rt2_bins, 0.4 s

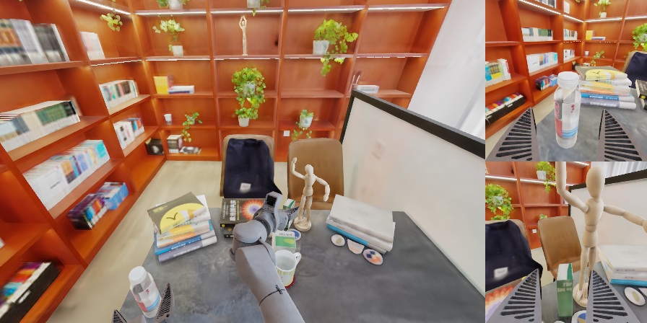R 654 -146 158, 79 -51 -34, -55 -84 0, 87. L 312 292 137, 81 47 -34, 50 -86 0, 119. Base. Camera 49 25 716, 86 1 -50, 0 -100 -1

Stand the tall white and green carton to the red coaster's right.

0 131 127 113 128 128 130 111 128 128 128 128 128 128 2 128 128 128
